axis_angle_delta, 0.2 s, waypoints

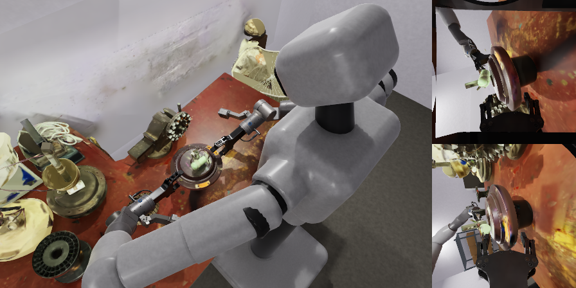R 319 20 112, 15 92 -36, -4 -36 -93, 72. L 334 201 113, 10 -94 -31, 6 32 -95, 72. Camera -69 397 975, 40 -39 -83, -71 -71 -1

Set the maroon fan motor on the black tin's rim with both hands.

right position: -0.1 -1.1 0.2; rotation: -0.76 0.21 -0.61 0.3
left position: 0.0 1.4 0.0; rotation: 0.90 0.10 0.42 1.1
